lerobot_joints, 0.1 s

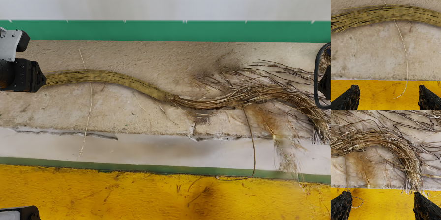R joints -7 73 72 -57 -4 -6, 319 -344 238, 54 1 -84, 1 -100 -1, 63. L joints 8 72 71 -56 4 6, 317 353 235, 55 1 -84, 0 -100 -1, 60. Camera -24 -15 646, 54 8 -83, 7 -100 -5
{"right_j1.pos": -6.8, "right_j2.pos": 73.0, "right_j3.pos": 72.5, "right_j4.pos": -56.7, "right_j5.pos": -4.2, "right_j6.pos": -6.2, "right_grip.pos": 67, "left_j1.pos": 8.0, "left_j2.pos": 72.2, "left_j3.pos": 71.2, "left_j4.pos": -55.7, "left_j5.pos": 4.3, "left_j6.pos": 6.5, "left_grip.pos": 64}

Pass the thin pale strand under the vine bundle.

{"done": true}
